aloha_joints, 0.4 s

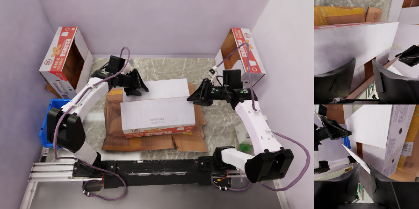R joints 6 64 60 -46 -43 33, 239 -157 247, 43 71 -56, 4 -63 -78, 30. L joints -23 91 77 -39 29 -39, 317 66 206, 32 -65 -69, -2 -73 68, 50. Camera -191 45 943, 50 -6 -86, -5 -100 4
[-0.400, 1.587, 1.341, -0.674, 0.500, -0.686, 0.60, 0.098, 1.120, 1.051, -0.798, -0.742, 0.578, 0.36]

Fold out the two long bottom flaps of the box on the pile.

[-0.400, 1.597, 1.333, -0.708, 0.484, -0.674, 0.60, 0.034, 1.039, 0.819, -0.498, -0.896, 0.739, 0.48]
